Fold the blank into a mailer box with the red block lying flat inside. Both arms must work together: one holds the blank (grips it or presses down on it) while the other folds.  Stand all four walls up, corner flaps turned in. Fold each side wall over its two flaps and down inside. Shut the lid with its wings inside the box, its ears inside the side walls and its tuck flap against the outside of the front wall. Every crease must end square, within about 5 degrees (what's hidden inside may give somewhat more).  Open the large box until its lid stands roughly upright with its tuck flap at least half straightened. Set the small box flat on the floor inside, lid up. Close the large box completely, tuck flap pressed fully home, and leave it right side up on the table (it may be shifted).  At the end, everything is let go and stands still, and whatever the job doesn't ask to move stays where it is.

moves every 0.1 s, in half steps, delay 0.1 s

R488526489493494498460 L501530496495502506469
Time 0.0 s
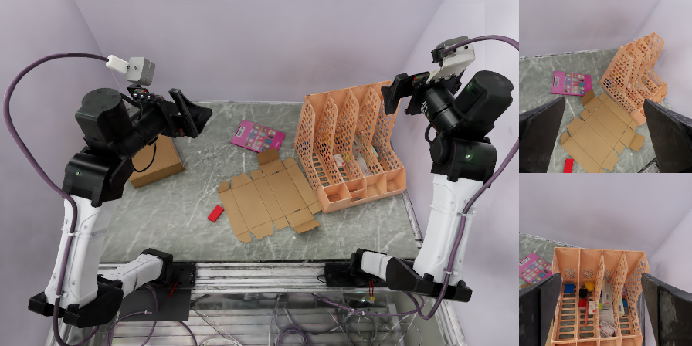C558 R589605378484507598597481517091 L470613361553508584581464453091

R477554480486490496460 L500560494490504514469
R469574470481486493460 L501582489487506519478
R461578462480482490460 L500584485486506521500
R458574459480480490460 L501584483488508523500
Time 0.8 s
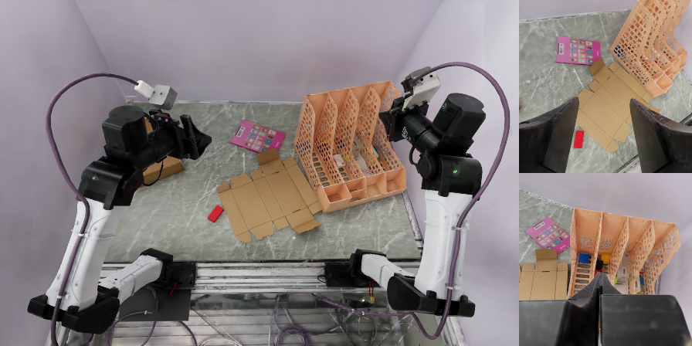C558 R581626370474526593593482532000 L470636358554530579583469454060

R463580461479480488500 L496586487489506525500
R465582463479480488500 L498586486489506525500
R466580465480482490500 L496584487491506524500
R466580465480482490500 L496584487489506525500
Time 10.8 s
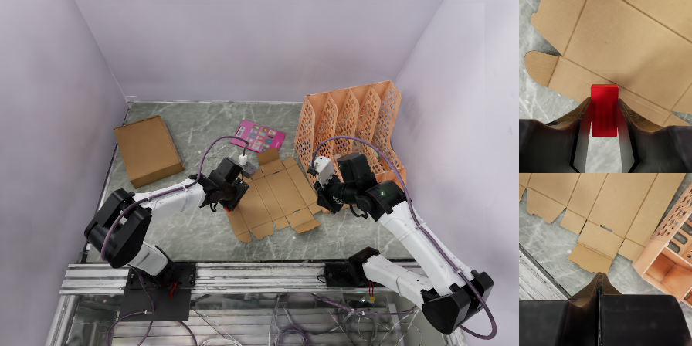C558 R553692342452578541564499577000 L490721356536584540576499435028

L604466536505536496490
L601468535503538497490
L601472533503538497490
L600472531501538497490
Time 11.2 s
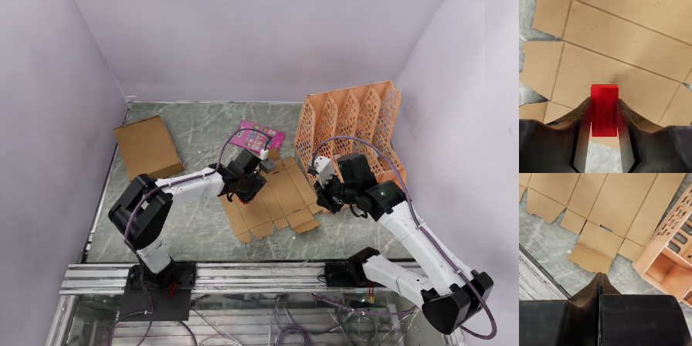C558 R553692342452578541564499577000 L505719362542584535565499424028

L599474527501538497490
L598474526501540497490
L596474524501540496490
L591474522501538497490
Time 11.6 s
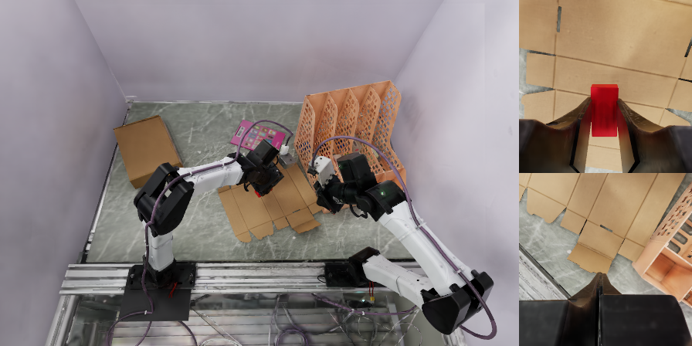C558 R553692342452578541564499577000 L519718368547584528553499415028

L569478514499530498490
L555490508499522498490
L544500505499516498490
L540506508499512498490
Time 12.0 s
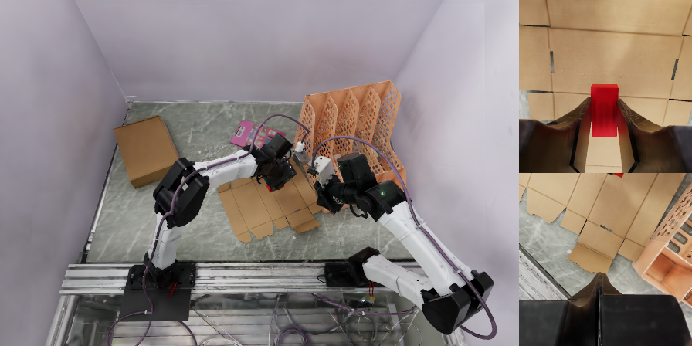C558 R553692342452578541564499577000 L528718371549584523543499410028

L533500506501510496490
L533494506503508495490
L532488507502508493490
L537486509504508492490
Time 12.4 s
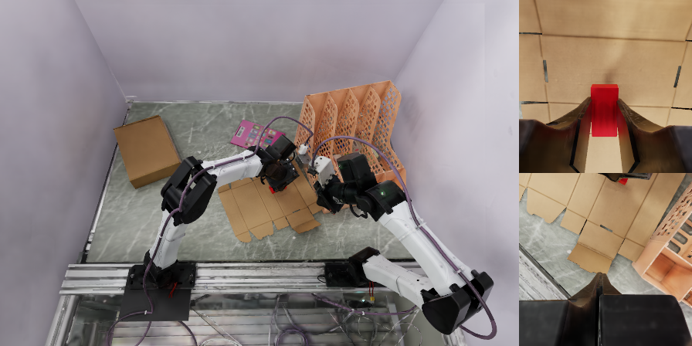C558 R553692342452578541564499577000 L531722371548585521542498409028

L537490511504506492490
L537492509504506492490
L537490511504506492490
L536486514504506492490
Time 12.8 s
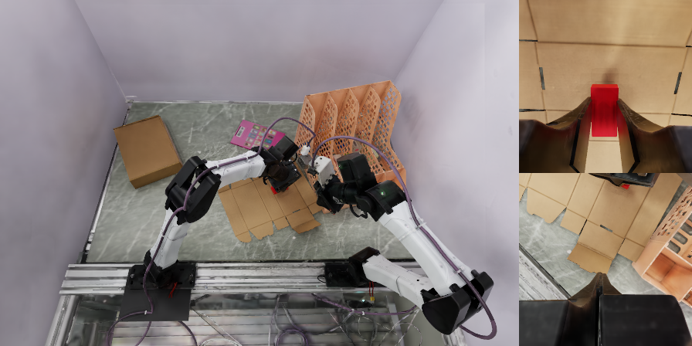C558 R553692342452578541564499577000 L532724372548585520541498409028

L534480514506504492490
L526476511506504492490
L523476507504504492490
L521476508504504492490
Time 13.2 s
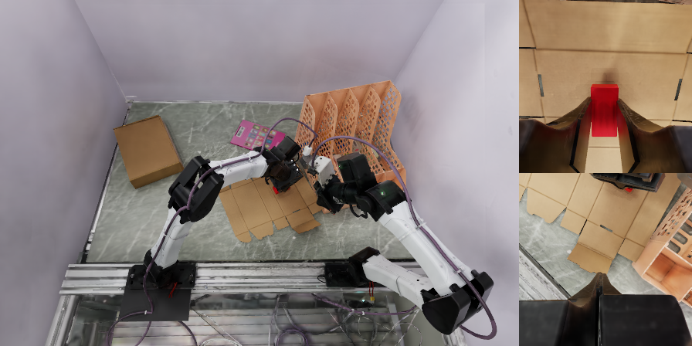C558 R553692342452578541564499577000 L534725372548586520541498409028

L522476510504504492490
L519480507504504492490
L513488502503504495490
L507498496
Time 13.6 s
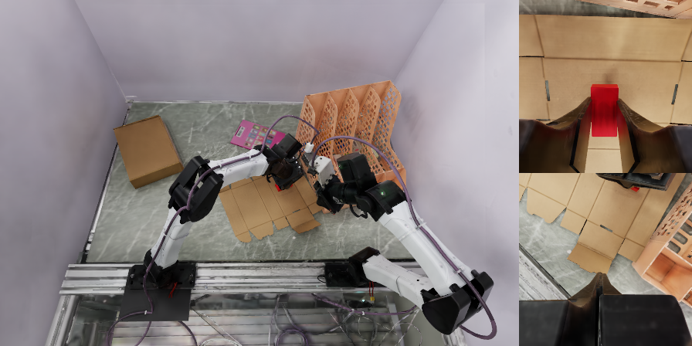C558 R553692342452578541564499577000 L536722374550584521541499409028

L504500499
hold
hold
hold
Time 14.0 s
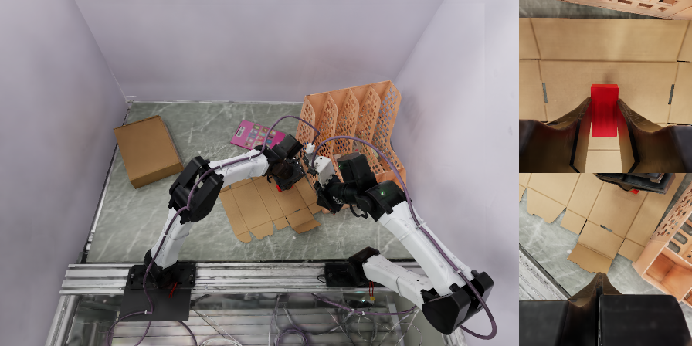C558 R553692342452578541564499577000 L537722373551583520539498408028

hold
hold
hold
hold
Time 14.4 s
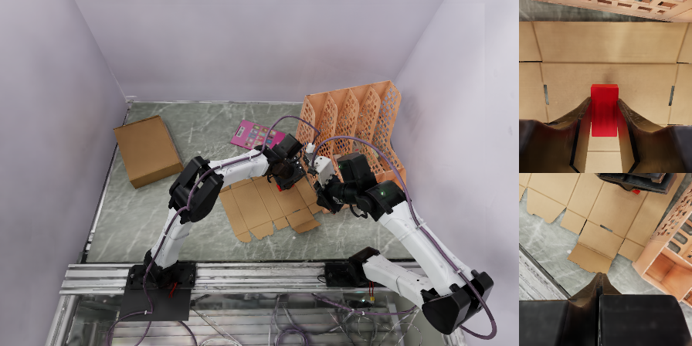C558 R553692342452578541564499577000 L538722373552583521539499408028

L497502499
L501514497
L503522497
L505528496
L501530496
L499532492
L499532492
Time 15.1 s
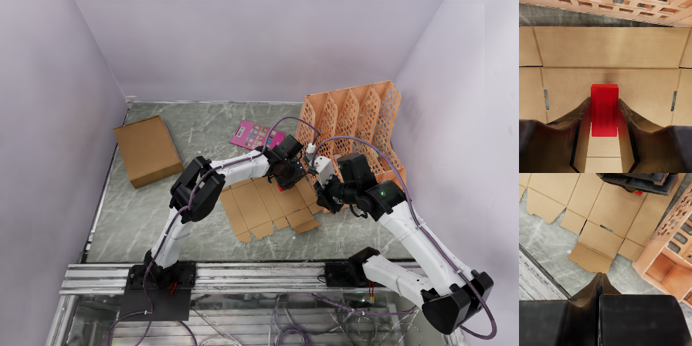C558 R553692342452578541564499577000 L539723374553582521539499408028

L501532491
L501534491
L499536490
L498528492
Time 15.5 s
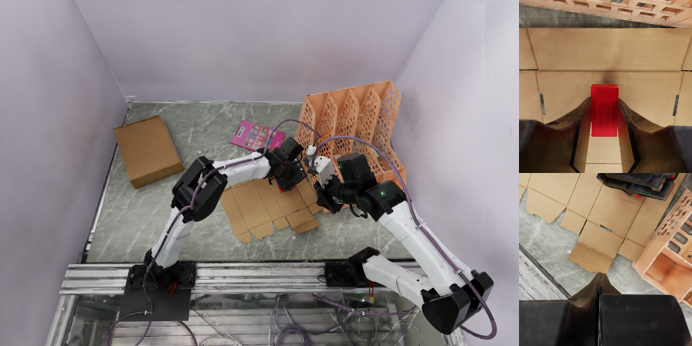C558 R553692342452578541564499577000 L539725374553582521538499408028

L496522493
L496518493
L496514493
L496516493
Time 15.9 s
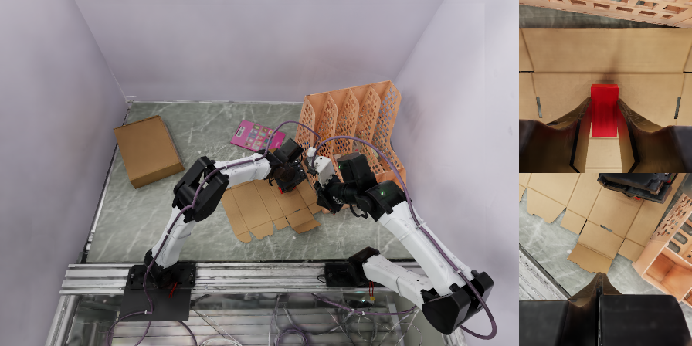C558 R553692342452578541564499577000 L540727374553582521538499408028

L495516491
L494514494
L494512495
L496506499
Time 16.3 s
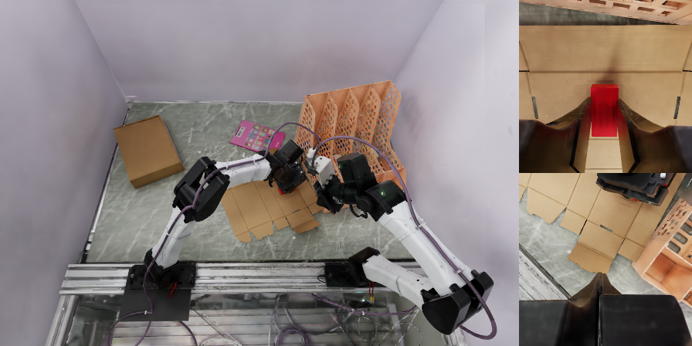C558 R553692342452578541564499577000 L540728373552583520538499407028

hold
hold
L498502501
L498506501
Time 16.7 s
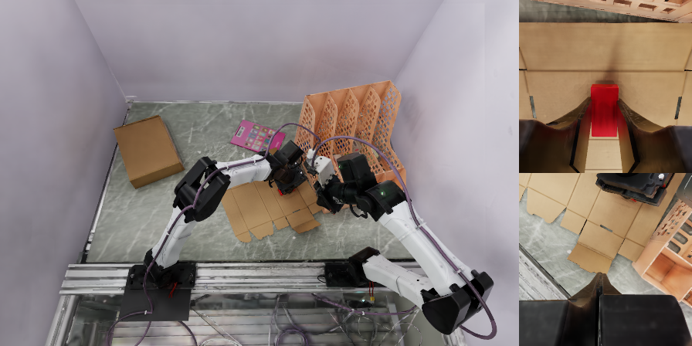C558 R553692342452578541564499577000 L539729373552583520539499408028

L498508501
L501508502
L503508501
L503508501
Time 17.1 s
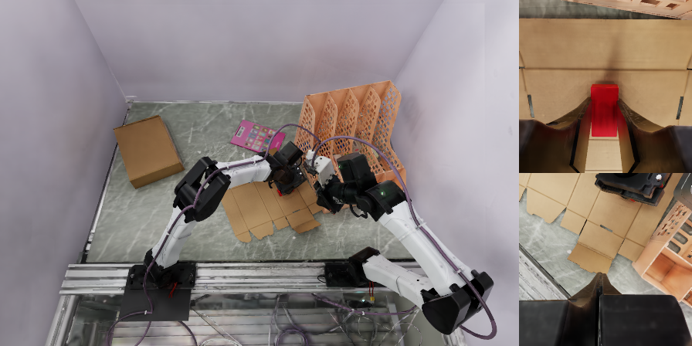C558 R553692342452578541564499577000 L539730373551583520539499408028

L503508501
L501508502
L500510500
L500500500
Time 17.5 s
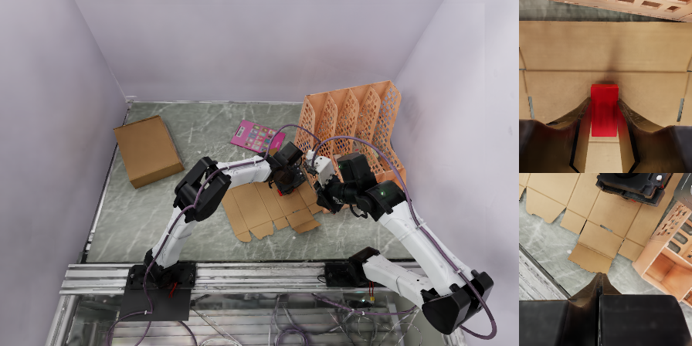C558 R553692342452578541564499577000 L539730373552583521539499408028

hold
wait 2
L500500500500500500518
L500500500500500500518
L500500500500500500517
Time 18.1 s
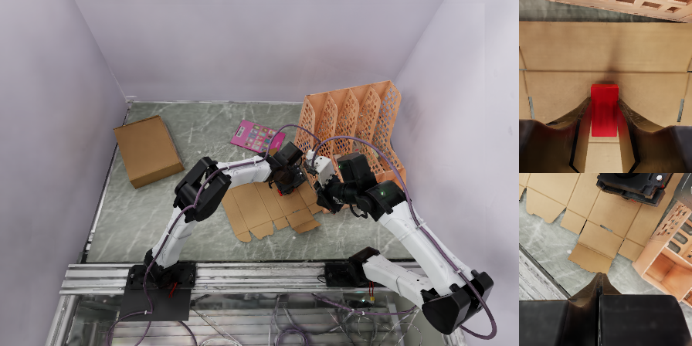C558 R553692342452578541564499577000 L539730373552583521539499408028

hold
hold
hold
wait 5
L497488499500500500514
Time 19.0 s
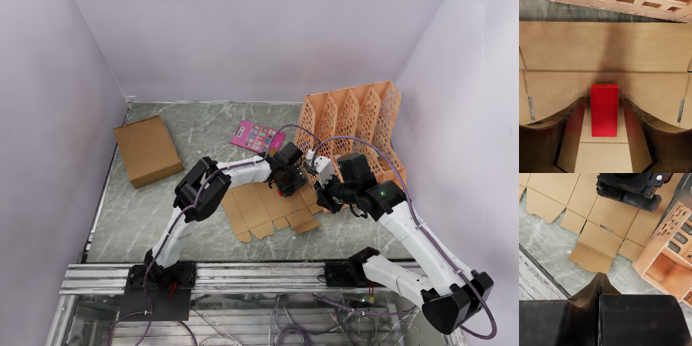C558 R553692342452578541564499577000 L539730373552583521539499408045

L497474497498502501514
L494462495498502501510
L492450496
R488522516497498499500 L474434498
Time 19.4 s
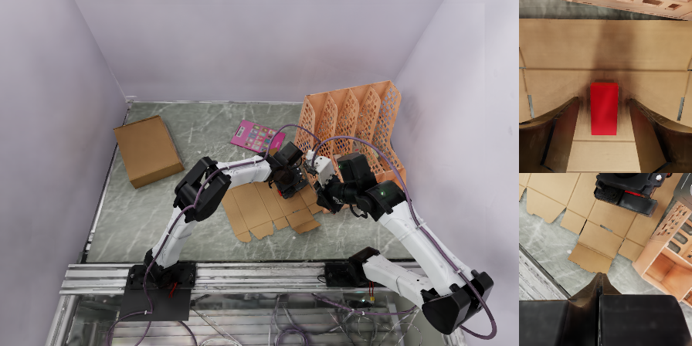C558 R553692342452578541564499577000 L539730373551583521539499408059

R477546533 L456420499
R477544533 L464422499
R473550540 L444414503505502494500
R470548550504502501500 L431416507505504494500
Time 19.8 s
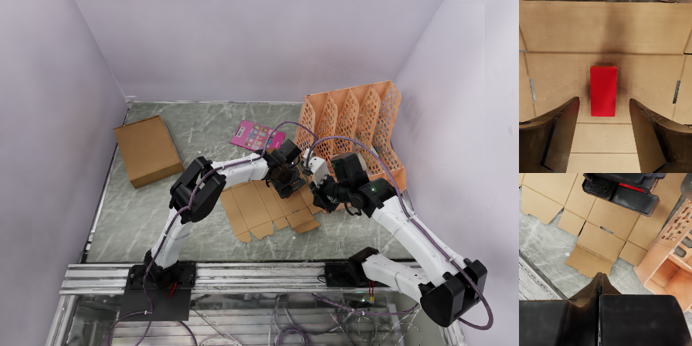C558 R551699344454581537563501577000 L535726371549585519540498408059

R471532547509502503500 L435434502503504495500
R468542552507502502500 L425440501502506493500
R467546555507504502500 L420444500505506490500
R471536549508504504500 L434454498504508492500
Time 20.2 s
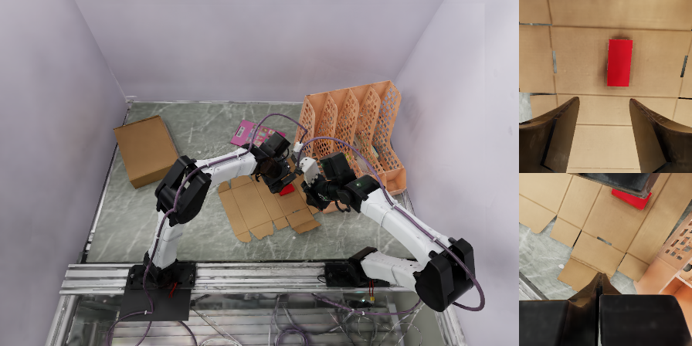C558 R547705348454582536563501578000 L527720372549585520541498409059

R470542550507504502500 L432456505508508487500
R468542552508504504500 L433460508511508482500
R471536547508502504500 L437470501510508484500
R479540534507504502500 L434464510513508481500
